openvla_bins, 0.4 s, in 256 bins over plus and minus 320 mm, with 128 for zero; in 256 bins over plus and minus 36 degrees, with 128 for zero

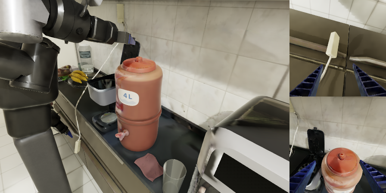R -81 -183 518, 48 -14 86, 86 25 -44, 103. L -538 276 1119, 27 76 59, -81 -14 56, 68. Camera 589, 4 -87 -49

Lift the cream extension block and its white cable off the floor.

128 128 128 128 128 128 255 130 134 131 126 124 128 167
